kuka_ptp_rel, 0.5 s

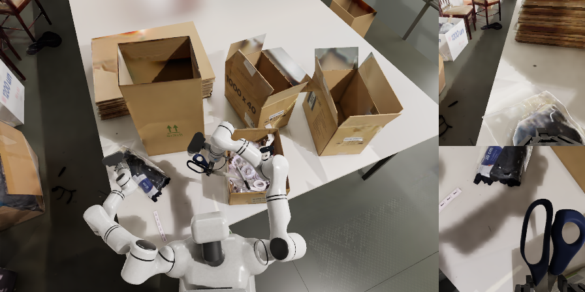R joints 99 84 -111 -53 -95 -104 173, 382 -1 238, 7 16 -98, 91 -42 0, 37. L joints -38 -76 130 61 158 39 -254, 570 475 49, 70 34 -63, 43 -90 -1, 0. Camera -148 -7 1297, 52 -4 -85, -7 -100 0

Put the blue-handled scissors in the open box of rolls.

R: PTP_REL {A1 -9.66, A2 -7.22, A3 2.94, A4 -5.72, A5 -0.49, A6 -2.62, A7 -1.17}
R: GRIP(15.0)
L: PTP_REL {A1 0.61, A2 1.71, A3 0.03, A4 10.16, A5 -2.11, A6 8.75, A7 -1.41}
